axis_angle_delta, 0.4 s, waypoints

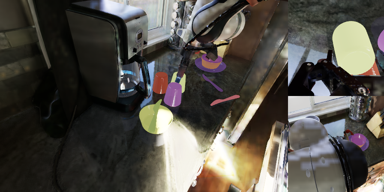R 542 -52 67, 16 6 -98, -34 94 0, 76. Camera 264 531 430, 51 -61 -61, -76 -65 2

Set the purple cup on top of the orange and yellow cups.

position: -0.3 0.0 0.8; gripper: 8.0
